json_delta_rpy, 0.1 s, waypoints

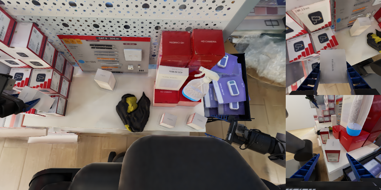R 217 -308 90, 35 86 -37, 93 -38 0, 91. L 295 507 219, 54 -19 -82, -34 -94 0, 59. Camera 145 21 838, 28 1 -96, 4 -100 0

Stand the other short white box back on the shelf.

{"right": {"position": {"x": -0.2, "y": 0.1, "z": 0.3}, "rotation": {"roll": -0.1, "pitch": 0.0, "yaw": 0.3}, "grip": 0.91}, "left": {"position": {"x": 1.1, "y": 0.1, "z": 8.5}, "rotation": {"roll": -0.1, "pitch": -0.2, "yaw": 0.3}, "grip": 0.41}}
